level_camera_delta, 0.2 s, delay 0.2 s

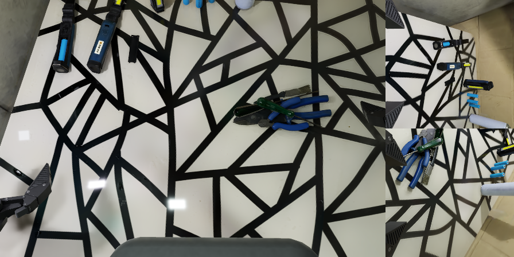R 379 690 253, -36 78 51, 82 1 57, 89. L -336 674 124, 21 56 80, 96 1 -26, 108. Camera 846, -1 97 25, 100 1 0

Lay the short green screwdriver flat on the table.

R456509511488485489488
